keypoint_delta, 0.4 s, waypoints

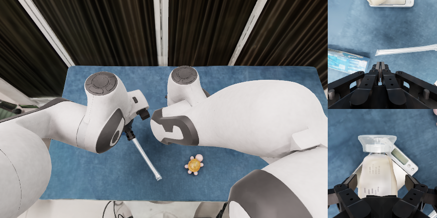R 44 800 298, -1 100 -1, -35 -1 -94, 85. L -140 719 231, 0 100 -1, 48 -1 -88, 1. Camera 851, -1 92 40, 100 2 0

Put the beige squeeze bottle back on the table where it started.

R500504506487498464515501539 L500500500498500504502500496
